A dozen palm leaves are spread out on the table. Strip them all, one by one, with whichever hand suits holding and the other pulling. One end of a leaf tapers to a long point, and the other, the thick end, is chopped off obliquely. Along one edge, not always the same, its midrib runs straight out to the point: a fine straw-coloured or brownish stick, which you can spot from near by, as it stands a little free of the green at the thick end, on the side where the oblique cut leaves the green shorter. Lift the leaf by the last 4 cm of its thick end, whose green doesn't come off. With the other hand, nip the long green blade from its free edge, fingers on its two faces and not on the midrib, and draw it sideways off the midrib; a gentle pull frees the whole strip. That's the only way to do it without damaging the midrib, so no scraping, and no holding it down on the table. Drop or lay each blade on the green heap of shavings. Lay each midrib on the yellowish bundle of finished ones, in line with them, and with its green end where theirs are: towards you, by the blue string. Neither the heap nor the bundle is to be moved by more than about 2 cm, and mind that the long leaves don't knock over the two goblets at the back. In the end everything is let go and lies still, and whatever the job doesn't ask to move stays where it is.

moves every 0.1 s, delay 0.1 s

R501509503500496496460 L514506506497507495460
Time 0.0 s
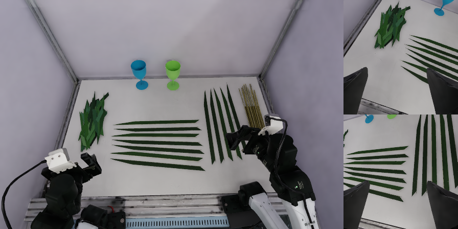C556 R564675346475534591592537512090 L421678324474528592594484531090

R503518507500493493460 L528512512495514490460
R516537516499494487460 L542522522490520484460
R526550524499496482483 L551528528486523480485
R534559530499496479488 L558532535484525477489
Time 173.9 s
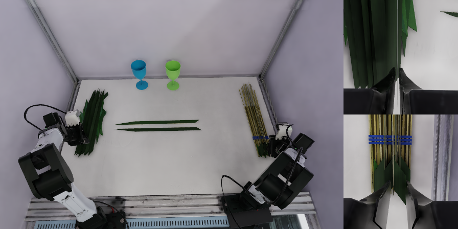C556 R621736360502570572600496502021 L399735370524583551595470504002

R508491510505500500490 L498490516509504498499
R508491510505500500490 L498490516509504498499
R507492509504500500490 L499490514509503498499
R505494506503501500490 L500492510507503499499
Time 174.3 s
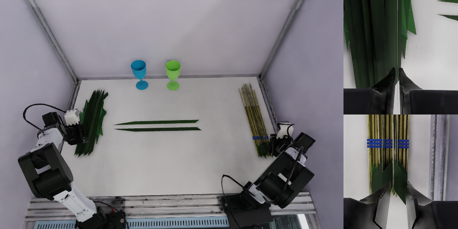C556 R622735361502568573600495502021 L399735371525582552595470502002

R502497503 L501495506504502499499
L501497503
L501498501
hold
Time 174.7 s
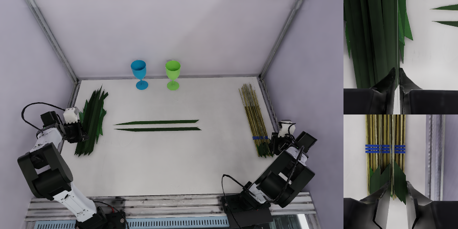C556 R623734363502566575600495502021 L399733374527578556595469498002

L500501499
L500501499
L500501499
L500501499
hold
L500501499
L500501499
L500502498
L501502498
L501502498
L501502498
L501502498
L501502498
R498508498498500502490 L501509497497500499499
R496515496496500504490 L502516496496500498499
R496518496495500505490 L503519496495500497499
R495518496495500505490 L503518496495500497499
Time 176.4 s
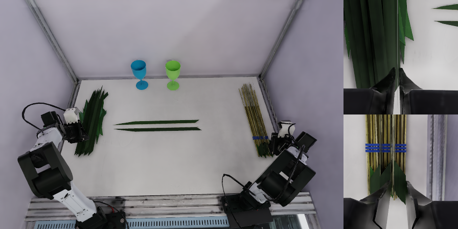C556 R623735363501567574600497501021 L399735374528579555595468498002

R497512497497500503514 L502511497497500498516
R498506498498500502507 L501505498499500499516
R499503499499500501505 L501501499500500500514
R499503499
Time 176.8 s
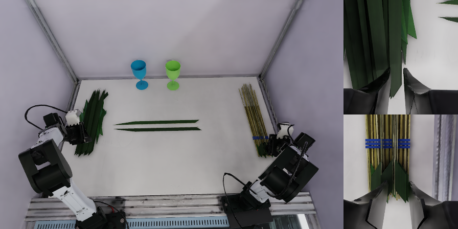C556 R622738362499569572600500501030 L399738373529580552594466499016

R499503499
R499502499
R499502499
R498504494492501501500 L501500499500500500510
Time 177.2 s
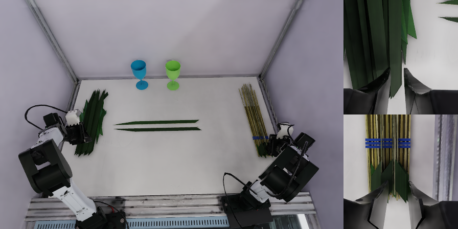C556 R622739362498570572600501501027 L399738373529580552594466499017

R496506489484501502500 L501500499500500500510
R495502490481500502500 L501499498499500499509
R493498494480499502500 L502498497
R483489499486492501509 L504489495498499498509
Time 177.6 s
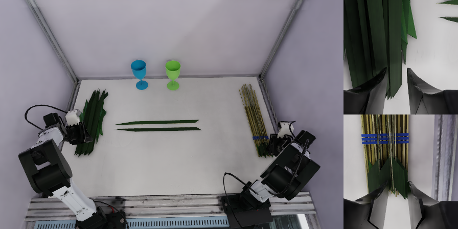C556 R623739361499575566600502500027 L399738373529580552594466499027

R476482502491487500509 L507481493497499498508
R461480507497478499507 L516468491497498497506
R450478512500471497500 L523453492498497497500
R438478519504463497500 L533443493501496497500
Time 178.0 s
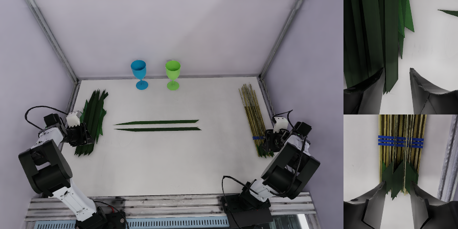C556 R618736363492581558600504508035 L401738370531582549593463502036

R432480523506459498500 L542441493502496497500
R428485525507457500500 L548449490502495496500
R426489524507457500500 L553460485500495494500
R423493525506457501500 L556472479497494493500
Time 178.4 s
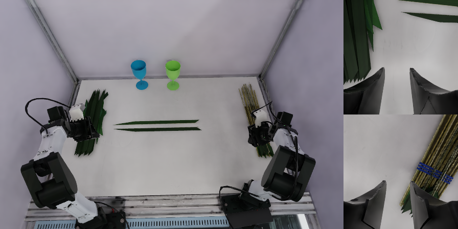C556 R599732370474580554590500544035 L412722370532579552593462501036

R422498524505456502500 L558479475495494492500
R420502523504456503500 L557482476495493492500
R419503522503456504500 L556482478496493492500
R416506521503457504500 L556484479497493493500
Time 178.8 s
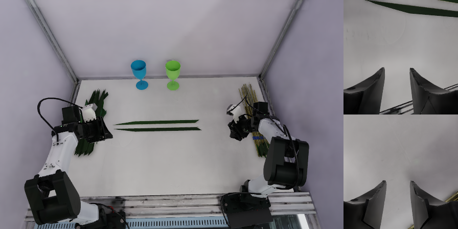C556 R574732380450578539560498580035 L432713364536578551590457503036

R414507520502457505500 L556485480497493493500
R417510519502461505500 L553487481498493494500
R421512517501465505500 L548488484499494494500
R436511512501473504500 L537490489500494496500
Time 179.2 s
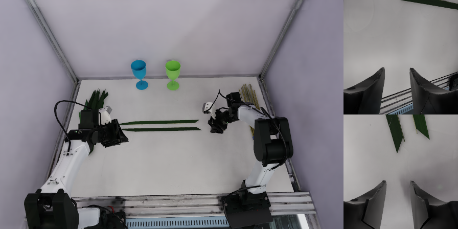C556 R549737389437576517523498597035 L451709356540577549587452504036

R448509507500479504500 L529492492501496497500
R465505501499486503500 L518495496501497498500
R475502498499490503500 L511497497502498499500
R485499495498494502500 L504497500502498499500
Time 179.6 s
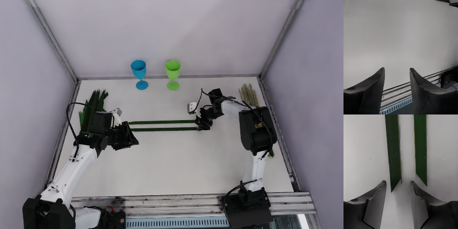C556 R534741394434575505505497600035 L461707353542577548586450505036

R489497493498495502500 L501497501503498499500
R491496494498496502500 L500497502503498499500
R491496493498496502500 L500497501503498500500
R491497493498496502500 L500497501503498500500
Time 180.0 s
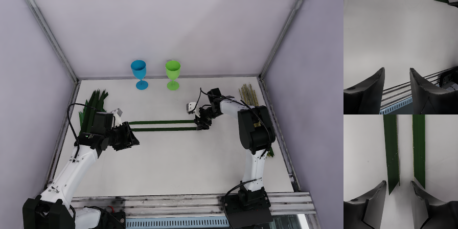C556 R534742394434575505504497600035 L462707353542577548586449506036

R492497493498496502500 L499497501503499500500
R492497493499496502500 L500497501
R494498495499497502500 L500498502
R497499497
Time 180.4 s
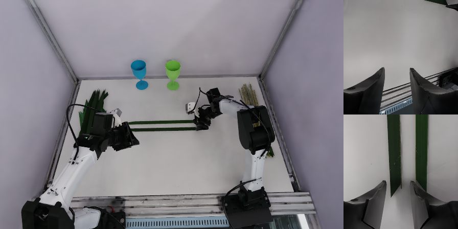C556 R532741393433574503502498600035 L462707353542576550586449506036

hold
hold
hold
hold
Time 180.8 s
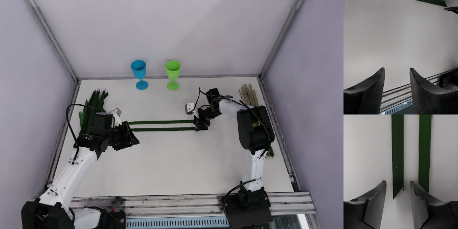C556 R531741392432573501500498600035 L462706353542575551586449506036

R503505501499501499500
R505510501498502499500
R505512499497501499500
R504513498497501499500
R503510498
R503509499498501499500
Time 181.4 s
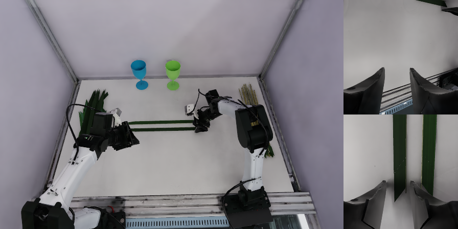C556 R531744391433574499500502600035 L462706353542575551586449506036

R503509499
R503511498497501499500
R503512498497501499500
R504515497496501498500
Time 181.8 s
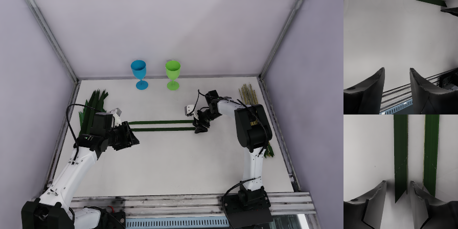C556 R531745391432574498500503600035 L462706353542575551586449506036

R505516495496501498500
R506517494496501497500
R507517494496501496495
R507517494496501496495
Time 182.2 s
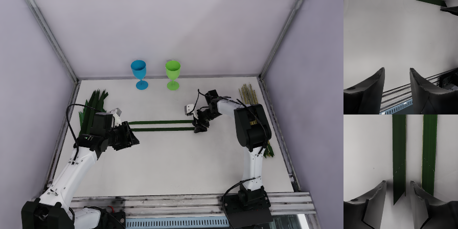C556 R531745392431573497499503600035 L462706353542575551586449506036

R507517493496502496493
R508517492495502496493
R508517492495502496493
R508517491495502496493
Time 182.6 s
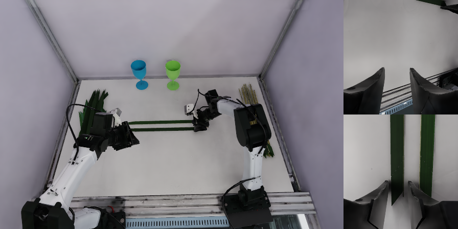C556 R530745393431573498499502600027 L462706353542575551586449506036

R508517490495502496493
R508517490495502496493
R509517490495501496493
R509517490495501495495
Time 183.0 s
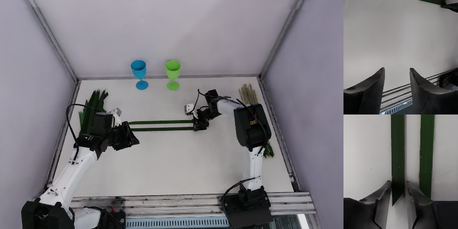C556 R530745393431572498499502600021 L462706353542575551586449506036

R509517490495502495495
R507500492497501503506 L504499502500499498521
R505483493498499511500 L509499505501498496521
R504470486492508512500 L517500507502497493515
